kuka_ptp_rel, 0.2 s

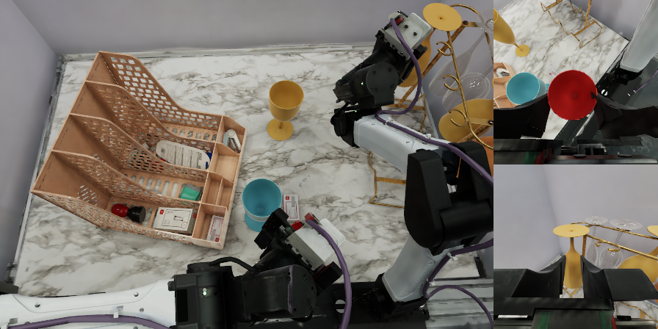R joints 11 110 68 75 64 -29, 485 -377 299, 53 -82 22, -84 -55 -2, 29. L joints -87 87 67 -15 -29 -21, 105 -113 210, 55 -68 -49, -77 -64 2, 82. Camera 17 -9 797, 40 -1 -92, -5 -100 -1

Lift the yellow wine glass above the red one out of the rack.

R: PTP_REL {A1 -0.04, A2 -0.22, A3 -0.26, A4 0.08, A5 -0.45, A6 0.03}
R: GRIP(29.3)
L: PTP_REL {A1 0.21, A2 1.12, A3 -1.72, A4 3.18, A5 0.37, A6 0.58}
L: GRIP(41.0)
